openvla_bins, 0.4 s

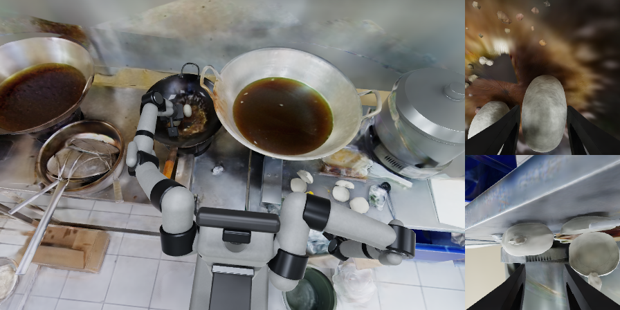R 497 252 1166, 54 -27 80, -71 -66 26, 34. L -266 -173 1271, 1 16 99, -99 13 -1, 42. Camera 1185, 1 -51 -86

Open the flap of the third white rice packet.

142 131 131 126 137 136 97 127 127 126 129 127 129 146
